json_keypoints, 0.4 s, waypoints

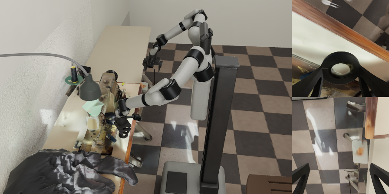R 315 -382 122, 0 0 -100, 100 -5 0, 89. L 401 260 60, -1 0 -100, -55 84 1, 49. Camera 79 1577 1237, 12 -82 -56, -99 -14 0
{"right": {"points": [314.4, -382.6, 241.5, 260.1, -379.8, 121.4, 369.3, -384.7, 121.6]}, "left": {"points": [402.8, 259.4, 179.8, 382.2, 288.6, 60.1, 420.4, 230.6, 59.5]}}

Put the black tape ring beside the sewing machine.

{"right": {"points": [314.6, -382.1, 242.2, 260.4, -379.3, 122.1, 369.4, -384.5, 122.4]}, "left": {"points": [402.6, 292.1, 163.9, 394.9, 303.0, 43.9, 409.9, 280.7, 43.9]}}
